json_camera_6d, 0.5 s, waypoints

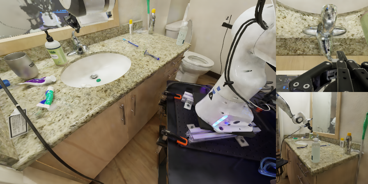R -322 -329 586, -51 26 82, -65 51 -57, 0. Camera 369, 4 -70 -71
{"arm": {"position": [-0.322, -0.329, 0.586], "rotation": [0.565, 0.820, 0.090, -0.645, 0.507, -0.572], "gripper": 0.000}}

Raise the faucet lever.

{"arm": {"position": [-0.354, -0.368, 0.588], "rotation": [0.556, 0.809, 0.191, -0.608, 0.552, -0.570], "gripper": 0.000}}
